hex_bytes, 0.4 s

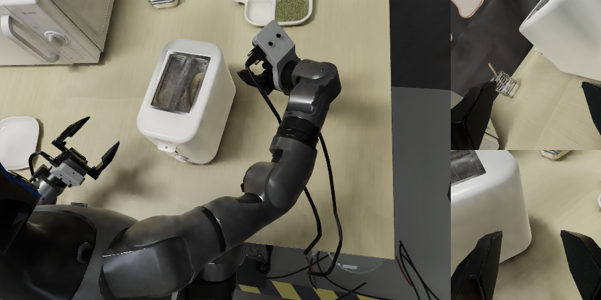R -65 569 351, -72 43 54, 65 14 75, 49. L -374 578 234, 69 1 73, 49 73 -47, 73. Camera 713, -19 94 30, 98 20 0

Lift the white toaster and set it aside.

82681886A7FF7F6800FFF8928E188178B922B301DA
